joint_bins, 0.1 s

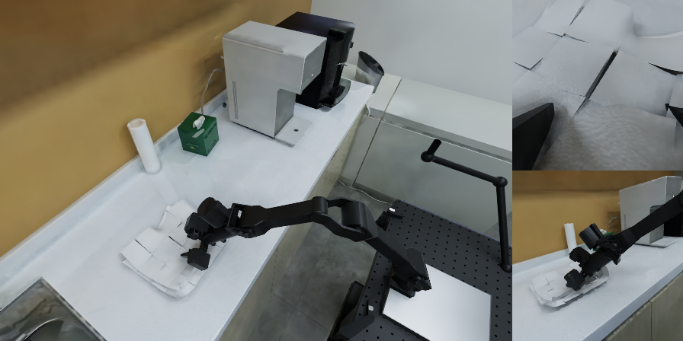R joints 22 139 107 -5 -5 -3, 595 258 23, 71 38 -60, 47 -89 -1, 86. Camera 217 469 760, 36 -57 -74, -84 -54 0

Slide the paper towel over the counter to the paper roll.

127 128 128 129 128 129 255
